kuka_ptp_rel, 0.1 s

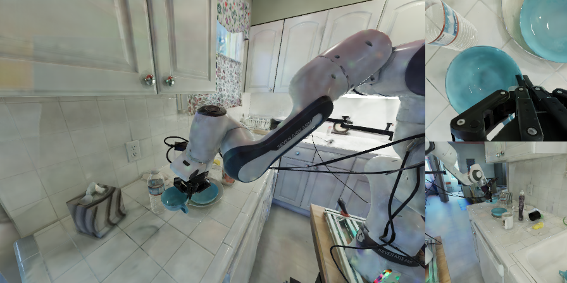R joints 16 13 3 -116 -22 143 -91, 630 191 124, 33 -11 -94, -76 -63 -19, 4. Camera 368 539 489, 41 -85 -33, -90 -44 2

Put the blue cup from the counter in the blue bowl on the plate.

PTP_REL {A1 -1.22, A2 -0.83, A3 -0.96, A4 -1.01, A5 0.68, A6 -0.29, A7 -0.29}
GRIP(0.0)
